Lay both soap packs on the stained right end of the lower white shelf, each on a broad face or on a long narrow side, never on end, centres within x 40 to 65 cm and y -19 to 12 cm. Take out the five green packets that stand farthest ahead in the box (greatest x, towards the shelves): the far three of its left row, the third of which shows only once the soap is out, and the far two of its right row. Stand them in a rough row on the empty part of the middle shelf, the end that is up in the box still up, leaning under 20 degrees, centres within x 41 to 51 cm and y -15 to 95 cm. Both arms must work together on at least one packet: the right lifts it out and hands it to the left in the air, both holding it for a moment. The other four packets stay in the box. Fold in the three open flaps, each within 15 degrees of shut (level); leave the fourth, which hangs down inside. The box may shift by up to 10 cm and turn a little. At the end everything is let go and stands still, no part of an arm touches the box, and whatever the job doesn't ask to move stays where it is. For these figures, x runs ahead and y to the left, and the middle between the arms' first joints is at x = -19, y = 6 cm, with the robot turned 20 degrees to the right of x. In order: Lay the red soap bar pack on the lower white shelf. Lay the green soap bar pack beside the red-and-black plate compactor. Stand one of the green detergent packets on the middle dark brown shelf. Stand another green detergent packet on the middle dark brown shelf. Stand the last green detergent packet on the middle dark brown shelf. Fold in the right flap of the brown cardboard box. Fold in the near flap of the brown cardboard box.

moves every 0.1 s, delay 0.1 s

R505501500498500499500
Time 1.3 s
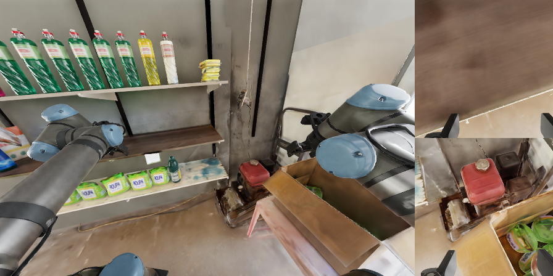C525 R597584360503585552599502490087 L374587387503587550600501491087

R518504498494499497500
R537508495487498494500
R554512489481497493500
R566515483477496495500
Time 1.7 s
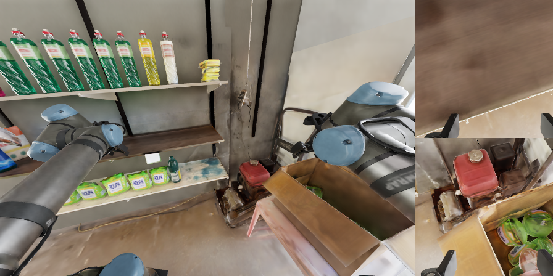C525 R608587359508591540600495492087 L374587387503587550600501491087

R571517476476495499500
R569516471477495503500
R561514468480496505500
R548511471485497506500
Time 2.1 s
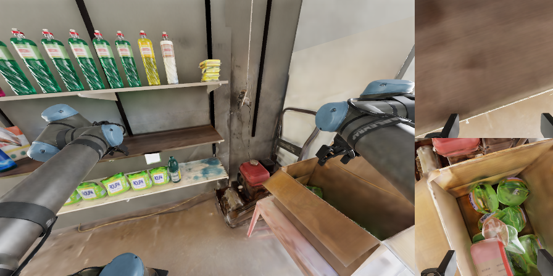C525 R633593349505599512600495500087 L374587387503587550600501491087

R531508480491498505500
R514503491497499503500
R503500498
hold
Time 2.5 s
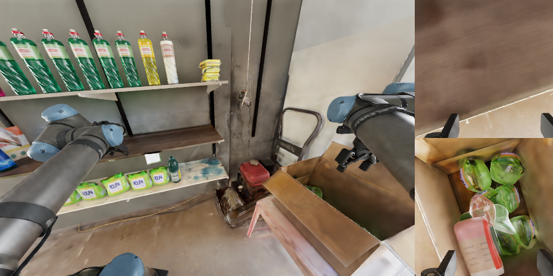C525 R640595344500600505600500501087 L374587387503587550600501491087

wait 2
R501506502
R503523507499501497500
R505547512498503494500
R506568515498504491500
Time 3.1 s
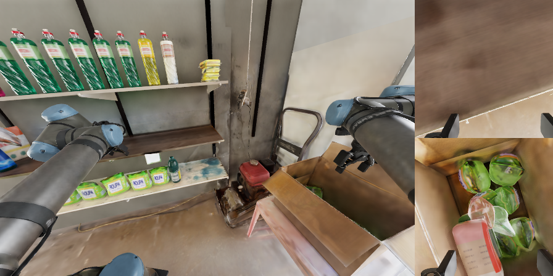C525 R641602346503600504600497500087 L374587387503587550600501491087

R505581513499504490500
R503586509499504489500
R501583502500505489500
R500574497501505489500
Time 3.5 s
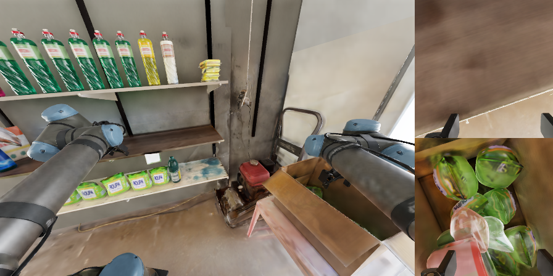C525 R643632349517599502598483495087 L374587387503587550600501491087

R499559493501504491500
R499538495501502494500
R499516497
R500504499
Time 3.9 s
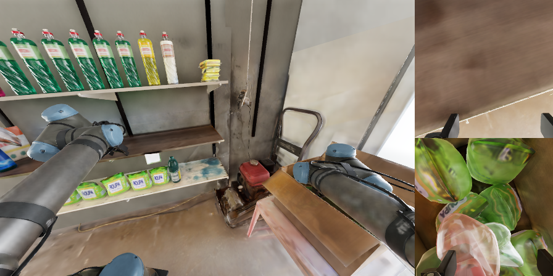C525 R643648348525597503596475491087 L374587387503587550600501491087

hold
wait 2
R502500494
R503500489
R504500485
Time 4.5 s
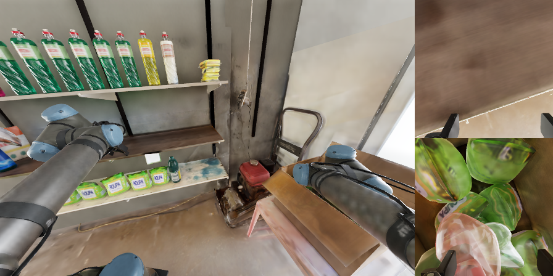C525 R643648346525597503596475491087 L374587387503587550600501491087

R504501485
R504501486
R505501486
R503500491
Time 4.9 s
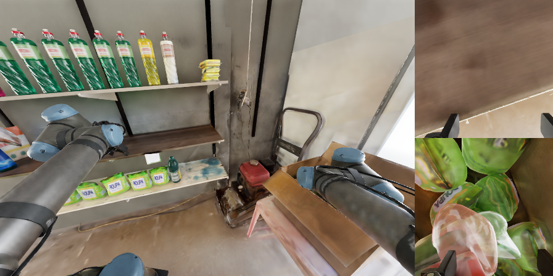C525 R644648342525597504597475491087 L374587387503587550600501491087

R503500491
R504500496
R507501496
R511501499499500499500
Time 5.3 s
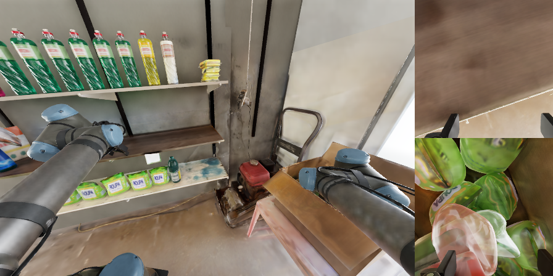C525 R645648340525597504597476491087 L374587387503587550600501491087

R513499501499500498500
R515499501
R516499501499500497500
R516500500
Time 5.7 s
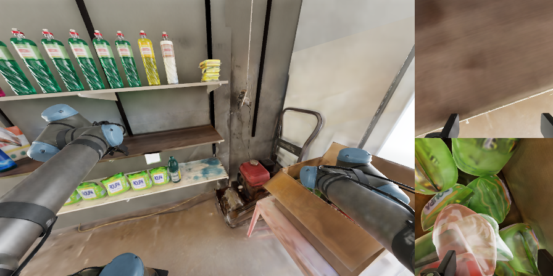C525 R650647341527596504596474491087 L374587387503587550600501491087

R515500500500500497500
R515500499
R515500498499500497500
R515500498
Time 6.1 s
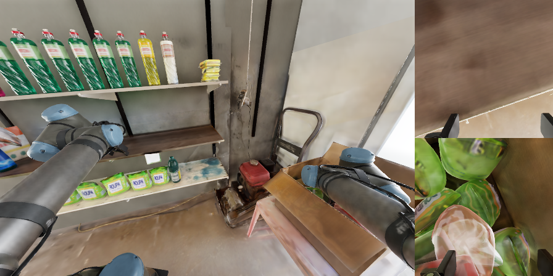C525 R655647342529596505595471491087 L374587387503587550600501491087

R515500498499501497500
R513499501
R511498504
R505493506
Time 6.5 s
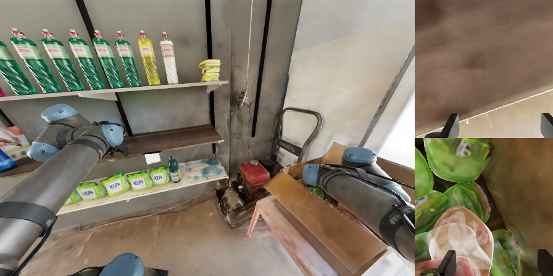C525 R659647342532595504595469490087 L374587387503587550600501491087

R501487507
R498486506
R496486504
R494486502
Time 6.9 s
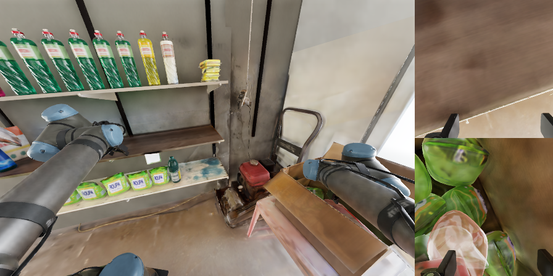C525 R659643344532595503595469490087 L374587387503587550600501491087

R492484501
R492484501
R492484501
R493484501
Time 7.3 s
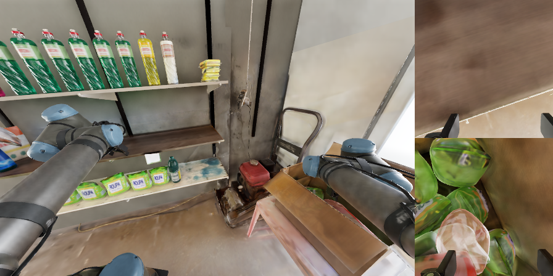C525 R656637344532595503595469490087 L374587387503587550600501491087

R494487501
R497493501
R499497501
hold
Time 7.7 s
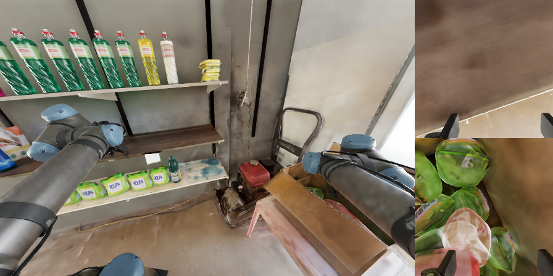C525 R655634345532595503595469490087 L374587387503587550600501491087

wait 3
R498503495498498504500
R492509480492496513500
R483513462485493526500
R473510451484493536500
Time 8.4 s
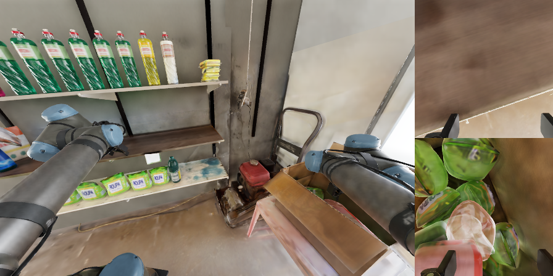C525 R652637338518598496598482497087 L374587387503587550600501491087

R467502452487494540500
R468494461493497536500
R478491476497499526500
R490495489500500513500
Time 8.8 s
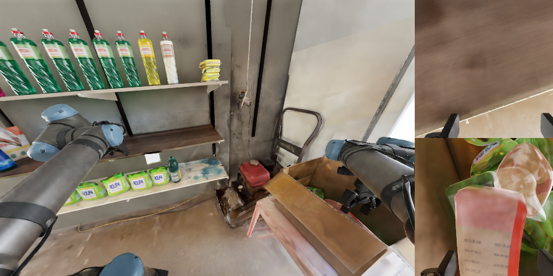C525 R641636324474595484596527502087 L374587387503587550600501491087

R498498498500500503500
hold
hold
hold
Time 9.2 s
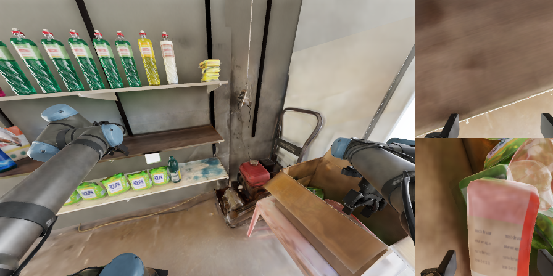C525 R641635323471594484596529502087 L374587387503587550600501491087

hold
R500506500500502500500
R501512501500503500500
R502514501500504500500
R502513501
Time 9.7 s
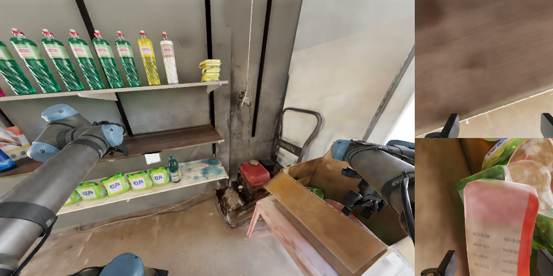C525 R641638324471595485596529499087 L374587387503587550600501491087

R501513500
R500511500
R499510499
R498509500
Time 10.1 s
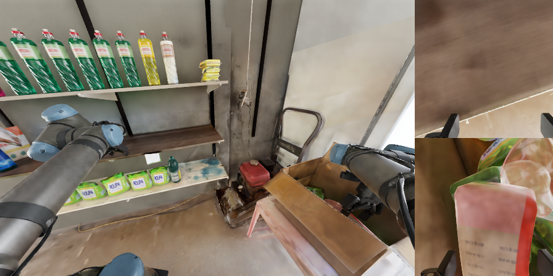C525 R641642324471595485596529499087 L374587387503587550600501491087

R498508500
R496504500
R494502500
R494503500500501494500
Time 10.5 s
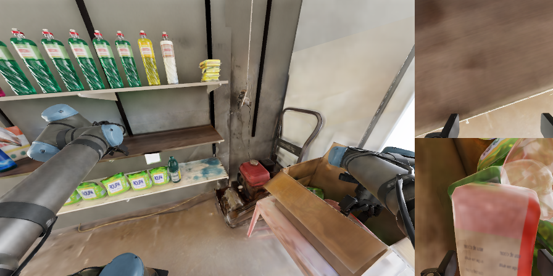C525 R640644323471595485596529498087 L374587387503587550600501491087

R496505501500501489500
R498504500500500489500
R500504500500500489500
R500504500500500489500
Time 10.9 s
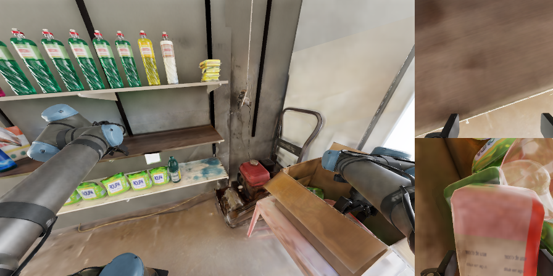C525 R639645324482597486598517498087 L374587387503587550600501491087

R500505500500500487500
R500504500499500491500
R500504500500500494500
R500504500500500497500
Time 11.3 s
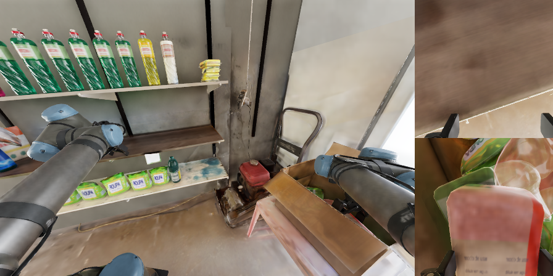C525 R639647324495599485600505498087 L374587387503587550600501491087

R500504499500500497500
R500503499
R500503500500500498500
R500503500500500498500
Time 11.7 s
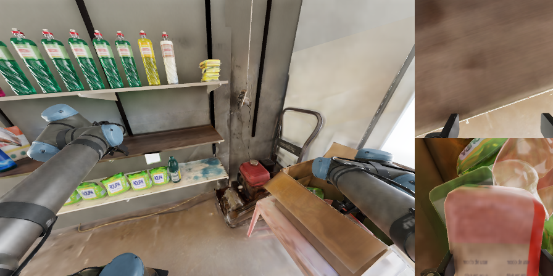C525 R639648323498599485600502498087 L374587387503587550600501491087

R499503500
R499503500
R499503500
R500504500
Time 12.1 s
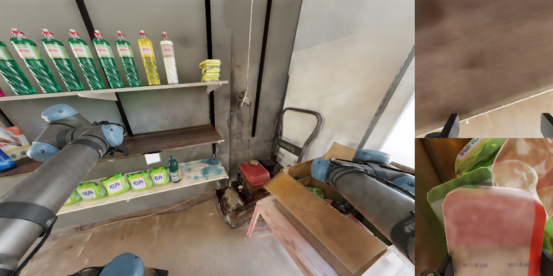C525 R639649324500599485600500498087 L374587387503587550600501491087

R500504500
R500504500
R500504499
R499503499
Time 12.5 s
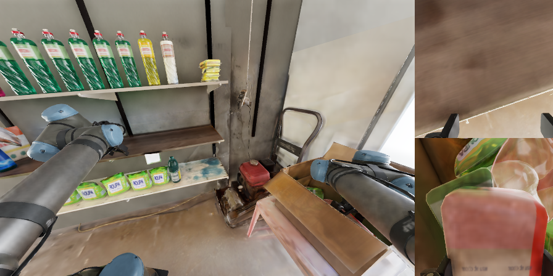C525 R639650324500599486600500498087 L374587387503587550600501491087

R499502499
hold
hold
hold
R500501499499500500460
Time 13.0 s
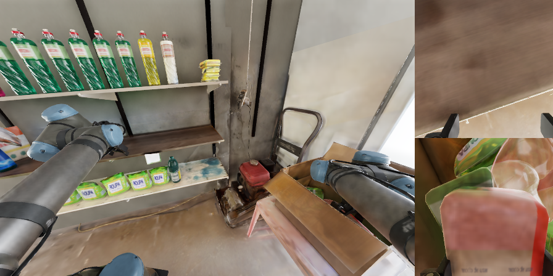C525 R639650324500599486600500498087 L374587387503587550600501491087

R500500499499500500460
R500500499500500500460
R500499500
R501495503
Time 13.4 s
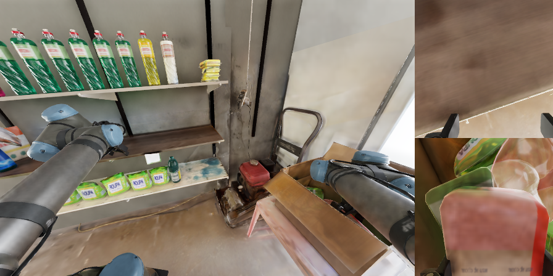C525 R639650323500599485600500498087 L374587387503587550600501491087

R502491506
R503486508
R503485508
R502484508
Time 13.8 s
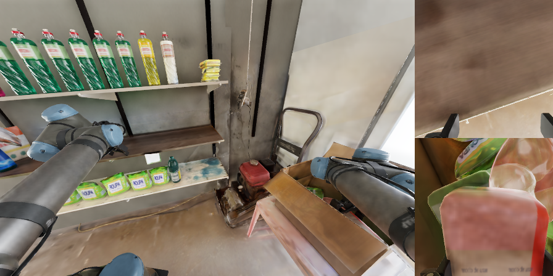C525 R640646325500599485600500498087 L374587387503587550600501491087

R502484508
R502483508
R503486507
R502492504
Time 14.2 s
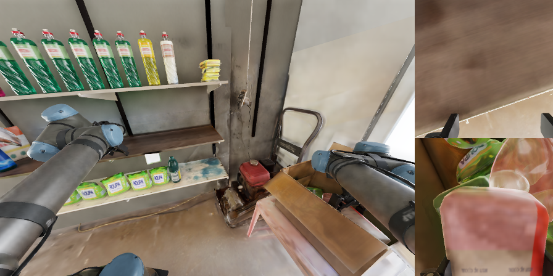C525 R641641328500599485600500498087 L374587387503587550600501491087

R501497502
hold
hold
R500495504
R499485513
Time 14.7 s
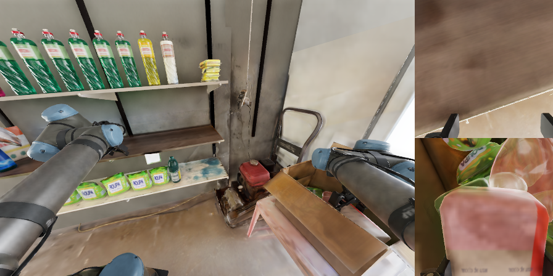C525 R641640328500599485600500498087 L374587387503587550600501491087

R496470525
R492454537500502500490
R488442544
R484433549500503500490
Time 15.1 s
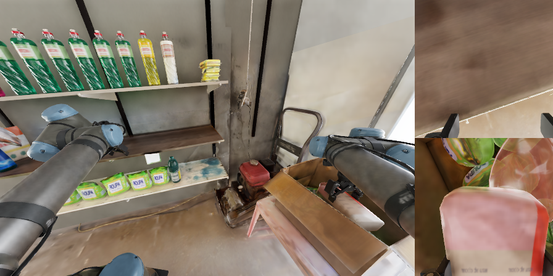C525 R639626339499599485600500496087 L374587387503587550600501491087

R478427549500503500490
R473424547500504500490
R469424542500503500490
R468427536500503500490
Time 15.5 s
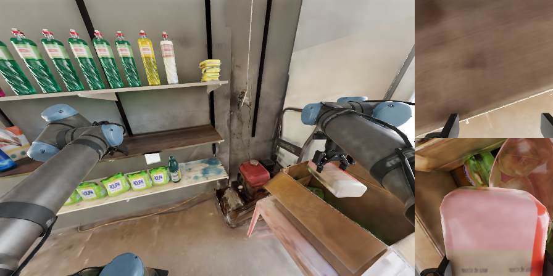C525 R630599356499599485600500492087 L374587387503587550600501491087

R467433528
R469442521500503500490
R472452515
R479465510
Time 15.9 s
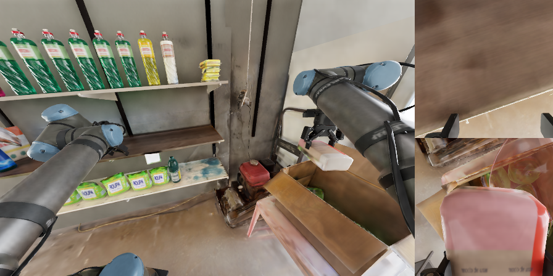C525 R619577365498599485599500489087 L374587387503587550600501491087

R487479506
R494491503
R498498501
hold
